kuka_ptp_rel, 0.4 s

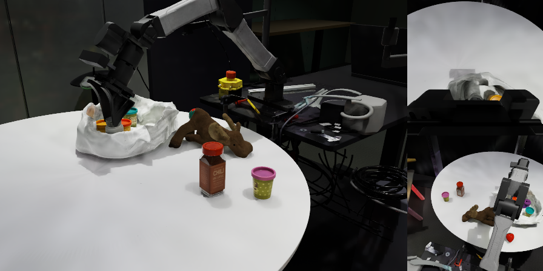R joints -4 136 116 -32 -8 -10, 576 -19 83, 61 10 -79, 16 -99 -1, 36. Camera 918 874 414, -54 -76 -37, -82 58 0

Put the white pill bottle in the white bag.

PTP_REL {A1 0.01, A2 0.25, A3 0.65, A4 -0.69, A5 0.00, A6 -0.12}
GRIP(0.0)
